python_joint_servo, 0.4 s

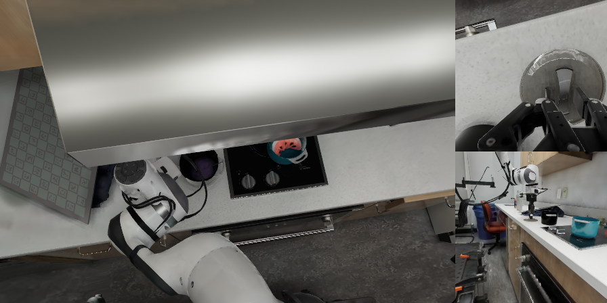R joints 17 26 13 -107 -8 132 46, 560 304 26, 0 0 -100, 22 98 0, 31. Camera 333 131 1084, 31 -4 -95, -15 -99 -1
arm.servo_j([0.291, 0.451, 0.223, -1.866, -0.137, 2.303, 0.807])
arm.gripper.move(0.031)

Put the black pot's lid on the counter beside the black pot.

arm.servo_j([0.291, 0.446, 0.224, -1.856, -0.136, 2.286, 0.805])
arm.gripper.move(0.035)
